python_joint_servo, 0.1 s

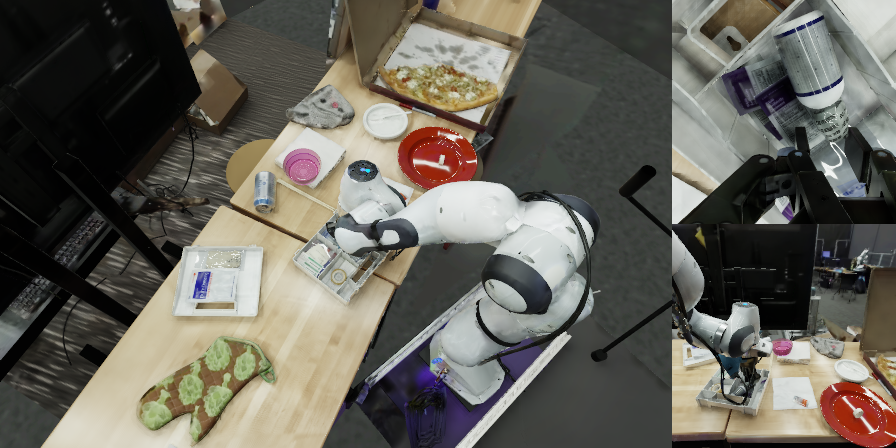R joints 0 -11 5 -153 6 145 30, 422 51 30, 4 6 -100, 50 86 7, 33. Camera 19 429 1169, 36 -30 -89, -64 -77 0
arm.servo_j([0.006, -0.187, 0.095, -2.663, 0.111, 2.527, 0.528])
arm.gripper.move(0.033)

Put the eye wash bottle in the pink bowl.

arm.servo_j([0.014, -0.226, 0.086, -2.633, 0.107, 2.442, 0.418])
